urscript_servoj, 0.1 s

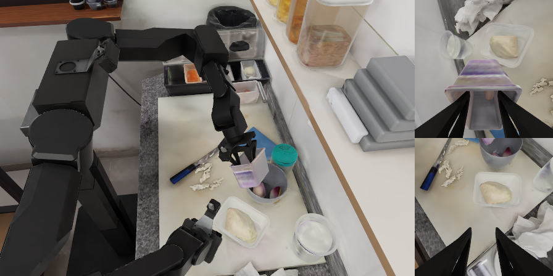R joints -74 90 99 -116 -69 21 30, 304 -329 167, 36 46 -81, 78 -62 -1, 38. L joints 79 -8 -90 88 44 -24 -51, 441 -145 206, 33 -50 -80, -80 30 -51, 46. Camera 266 -625 922, 7 64 -77, 99 -12 0
servoj([-1.2920, 1.5669, 1.7337, -2.0273, -1.2108, 0.3723, 0.5319]) # right
rq_move(157) # right
servoj([1.3871, -0.1377, -1.5695, 1.5421, 0.7764, -0.4275, -0.8987]) # left
rq_move(138) # left

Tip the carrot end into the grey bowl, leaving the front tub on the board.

rq_move(158) # right
servoj([1.3707, -0.1010, -1.5591, 1.4529, 0.6966, -0.4100, -0.7920]) # left
rq_move(89) # left
